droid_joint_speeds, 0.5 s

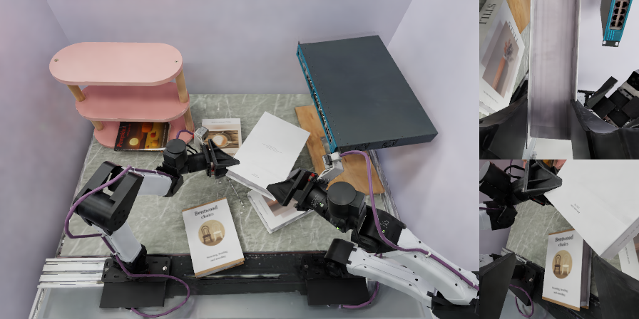R joints 56 29 41 -31 18 53, 154 -121 274, 76 58 -30, 24 -68 -69, 81. L joints -26 98 36 52 47 -82, 283 2 178, 28 -95 -10, 1 -10 99, 39. Camera -179 8 966, 52 -2 -85, -2 -100 2

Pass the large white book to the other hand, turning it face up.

[0.35, 0.07, -0.20, 0.43, 0.48, 0.39, 0.04, 0.28, -0.42, 0.02, -0.28, 0.05, -0.13, 0.68]
